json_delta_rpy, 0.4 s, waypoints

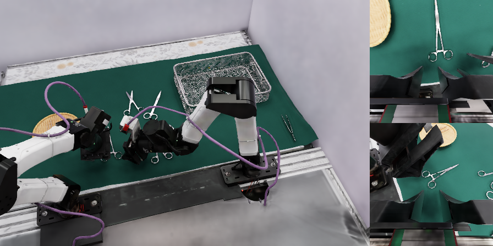R 155 100 49, 44 81 -38, 88 -47 1, 43. L 155 191 47, 46 -7 -89, -14 -99 0, 43. Camera -510 49 1008, 60 -14 -78, -23 -97 0

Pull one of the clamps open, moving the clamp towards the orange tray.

{"right": {"position": {"x": -1.1, "y": 2.7, "z": 3.3}, "rotation": {"roll": 0.9, "pitch": -0.1, "yaw": 0.5}, "grip": 0.49}, "left": {"position": {"x": 3.7, "y": -1.2, "z": 1.4}, "rotation": {"roll": 0.3, "pitch": -1.5, "yaw": 1.1}}}
